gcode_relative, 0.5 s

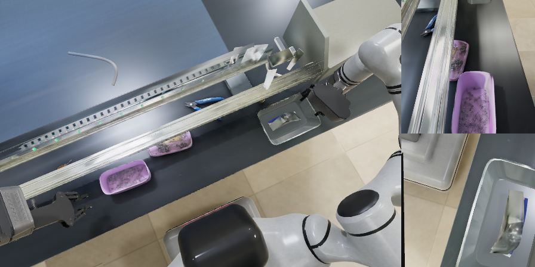R 268 -418 92, 3 5 -100, 96 29 4, 55. L 274 282 120, 6 -64 -76, -100 -2 -6, 22. Camera 136 7 886, 23 -10 -97, -41 -91 0

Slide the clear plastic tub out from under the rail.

T1 G91 G1 X1.3 Y6.2 Z6.5 A-2.3 B1.6 C-15.8 S55.3
T2 G91 G1 X-4.7 Y-2.8 Z-15.0 A1.5 B0.8 C-3.3 S21.5
